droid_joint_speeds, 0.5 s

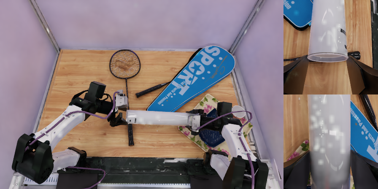R joints -10 57 26 -38 -60 -101, 210 -215 97, 33 81 -48, 87 -7 48, 64. L joints -24 69 44 -29 52 44, 202 88 151, 2 -87 -49, -100 -5 5, 65. Camera -162 14 982, 50 0 -86, 1 -100 1

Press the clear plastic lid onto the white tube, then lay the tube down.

[0.00, -0.01, -0.01, 0.03, -0.02, 0.03, 0.50, 0.07, 0.00, 0.05, -0.16, 0.06, 0.12, 0.05]
